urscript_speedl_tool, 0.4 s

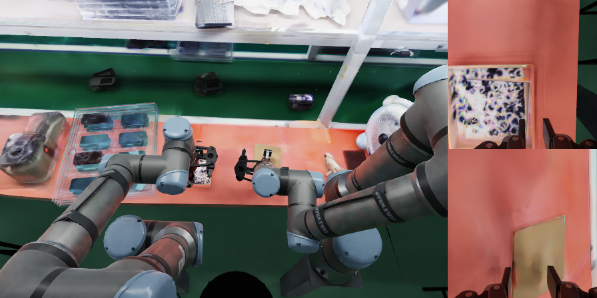R 140 913 520, 13 77 63, 16 -64 75, 40. L -130 880 445, 1 100 3, -3 3 -100, 22. Camera 954, -1 84 54, 100 2 0

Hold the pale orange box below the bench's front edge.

speedl(in_tool([0.000, 0.043, -0.063, 0.00, 0.00, 0.00]), a=5) # right
rq_move(138) # right
speedl(in_tool([0.000, 0.000, -0.018, 0.00, 0.00, 0.00]), a=5) # left
rq_move(191) # left
